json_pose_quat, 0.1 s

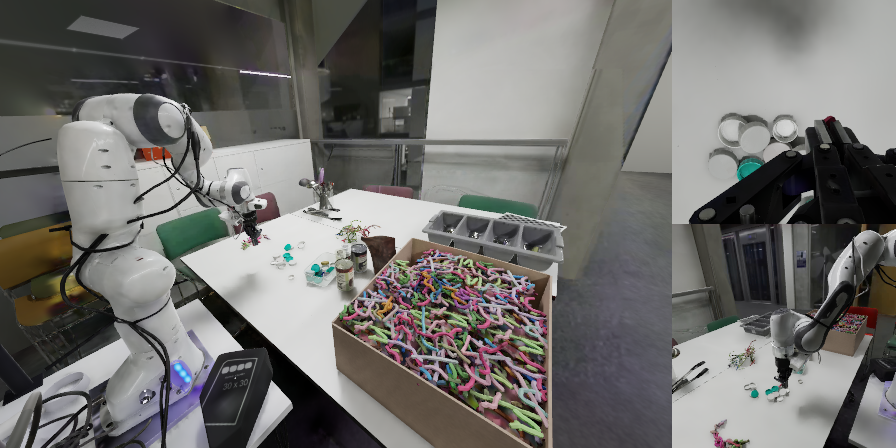R 444 293 140, 2 0 -100, -7 100 0, 5. Camera 6 -647 641, 66 63 -41, 66 -74 -7
{"arm": {"position": [0.444, 0.293, 0.140], "rotation": [0.009, -0.034, 0.999, 0.001], "gripper": 0.005}}

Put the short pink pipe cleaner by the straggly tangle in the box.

{"arm": {"position": [0.422, 0.192, 0.184], "rotation": [-0.001, 0.014, 1.000, -0.001], "gripper": 0.000}}
